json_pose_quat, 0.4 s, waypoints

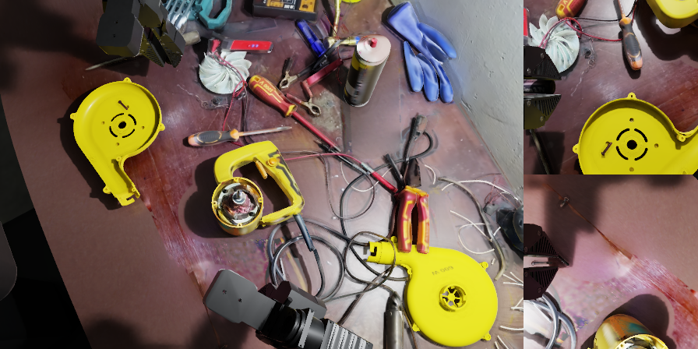R 284 -260 40, -17 27 -95, 84 54 1, 12. L 348 179 106, 10 -6 -99, -79 60 -12, 18. Camera 275 -280 778, 15 27 -95, 87 -49 0
{"right": {"position": [0.284, -0.260, 0.040], "rotation": [0.138, -0.471, -0.867, -0.079], "gripper": 0.012}, "left": {"position": [0.348, 0.179, 0.106], "rotation": [0.032, -0.443, 0.894, -0.052], "gripper": 0.018}}

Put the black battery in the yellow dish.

{"right": {"rotation": [0.139, -0.472, -0.867, -0.079], "gripper": 0.011}, "left": {"position": [0.220, 0.164, 0.087], "rotation": [0.018, -0.326, 0.943, -0.055], "gripper": 0.000}}
